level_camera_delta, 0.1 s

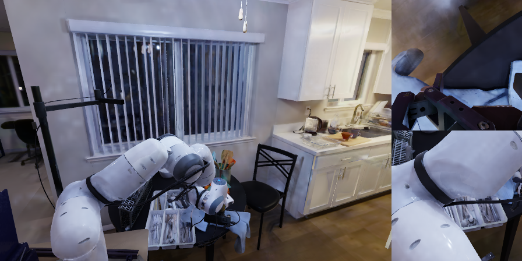R 123 864 910, 1 99 17, -97 -3 24, 88. Camera 926, 0 29 96, 100 0 0

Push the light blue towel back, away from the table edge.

R511516509500497497500
